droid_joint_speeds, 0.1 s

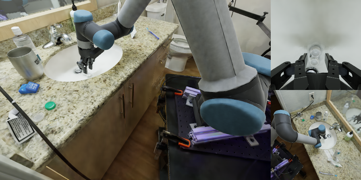R joints -212 -49 101 -152 -86 162, 634 -224 -97, 17 -3 -99, 25 97 1, 39. Camera 297 349 372, 7 -69 -72, -99 -13 4

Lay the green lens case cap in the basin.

[0.00, -0.11, -0.01, 0.12, 0.01, 0.00, 0.47]
